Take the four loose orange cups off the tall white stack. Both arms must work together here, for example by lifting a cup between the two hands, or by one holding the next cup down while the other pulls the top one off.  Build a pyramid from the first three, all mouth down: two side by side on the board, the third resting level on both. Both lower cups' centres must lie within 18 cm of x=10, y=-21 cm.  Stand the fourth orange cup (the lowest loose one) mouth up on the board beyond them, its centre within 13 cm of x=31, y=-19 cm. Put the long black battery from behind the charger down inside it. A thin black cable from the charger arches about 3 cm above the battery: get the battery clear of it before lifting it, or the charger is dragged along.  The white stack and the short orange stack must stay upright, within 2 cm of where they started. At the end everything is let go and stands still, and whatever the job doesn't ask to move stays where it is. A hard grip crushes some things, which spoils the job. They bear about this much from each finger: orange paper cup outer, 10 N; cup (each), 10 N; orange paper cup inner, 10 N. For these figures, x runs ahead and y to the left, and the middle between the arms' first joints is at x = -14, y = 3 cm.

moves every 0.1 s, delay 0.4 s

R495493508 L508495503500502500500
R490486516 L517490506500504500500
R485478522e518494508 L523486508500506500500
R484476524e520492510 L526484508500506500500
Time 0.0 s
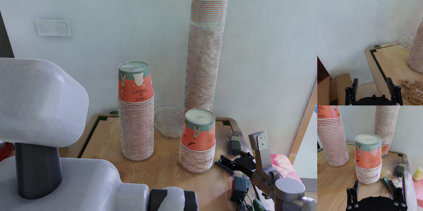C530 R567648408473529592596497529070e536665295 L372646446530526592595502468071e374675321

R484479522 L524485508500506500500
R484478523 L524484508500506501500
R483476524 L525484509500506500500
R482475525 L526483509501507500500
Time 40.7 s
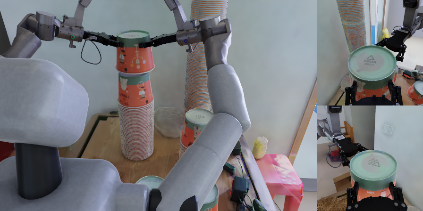C530 R486565473414529542544500590071e547587375 L466565475590529532534500406071e370586391

R514498466 L520499464
R513498468 L519499467
R513499468 L519500467
R514501467 L520501465
R514501467 L520502465
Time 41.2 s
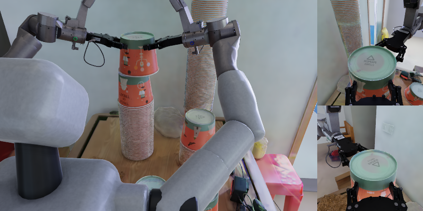C530 R492565465414529542544500590071e555590370 L471565466590529533534500406071e368589391

R514506467500498500500 L520506466499502501500
R514510467499498499500 L520511466
R514512467 L520513466e498504500
R507507479 L513508478e494495497
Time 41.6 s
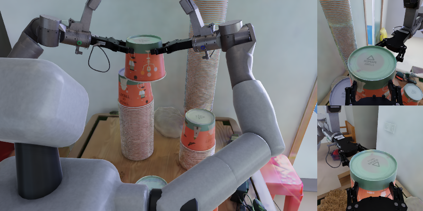C530 R499565452414529542544500590071e564594361 L478565454590529533534500406071e367593391

R505511479499499499500 L511511479500502503500
R507516473 L513516475499501503500
R512519470499498498500 L518520469500502502500
R506512480 L512514479e497497499
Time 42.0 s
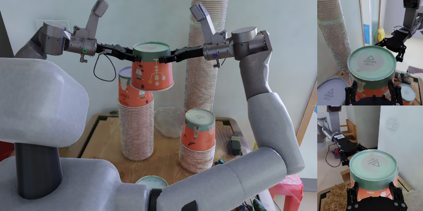C530 R505569441414530542544500590071e571598350 L485569442590530532534498406071e367596392

R505513481 L512514480499502502500e496493498
R506520475499498498500 L512520477499501503500
R510524472498499498500 L516524471499502503500
R505515481 L511516479
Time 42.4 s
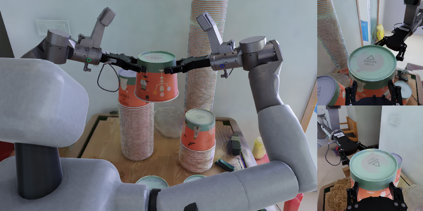C530 R510575433415532541544501590071e575601341 L489575434589533531533499406071e367597392

R505518482499499499500 L511517481499502502500
R506524477499498498500 L512522478499501502500e501498500
R509528474498499497500 L515528473499501503500e502498501
R504518482 L509519481
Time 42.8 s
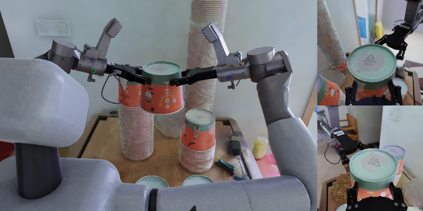C530 R514582425416534541544501590071e578603330 L493582426588537530533499406071e367597392

R504518482498498499500 L510518482499502502500
R506524479498498498500 L512523479498501502500
R508529476498499498500 L513529475498502503500
R503519482 L509519482499502502500
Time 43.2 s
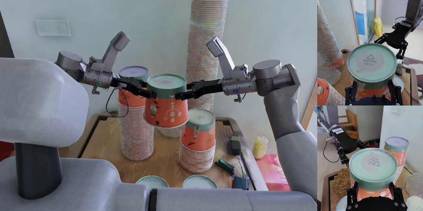C530 R518591417417538541544501590071e579604319 L497590419587540530533499406071e367597392

R503519482498499499500 L509519482499501502500
R505524479498498498500 L510524479499501502500
R507529476498498498500 L512530475498502503500
R503519483 L508520483498501502500
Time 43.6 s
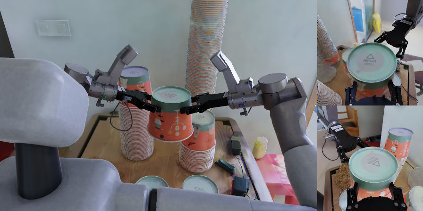C530 R522600411418541540544501590071e578603309 L501599412585543529532499405071e370599393

R502519483498499499500 L507519483499501502500
R503524480498499498500 L509524480499501503500
R505530476498499498500 L510530476498501503500
R501518484e494490484 L507518484e510512502
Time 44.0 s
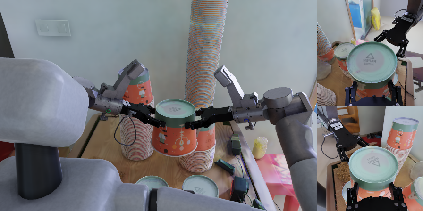C530 R525609404419543539544501590071e577602300 L504608405584547528532499405071e373601394

R500519485498499499500e494489486 L505519484498502502500e509514501
R500525481498499498500 L505524481498501503500
R500529479497499498500 L506528479498501503500
R497530481498499498500 L503530480499501502500
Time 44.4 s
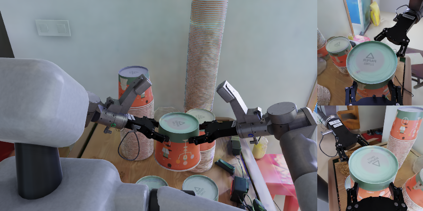C530 R528618397420546539544501590071e574600292 L507618399582550527532499405071e377604395

R494531482498499498500 L499532481499501502500
R493525485 L498526484498501502500
R494524489 L499525488
R494526492500499500500e498490499 L499527491499501501500
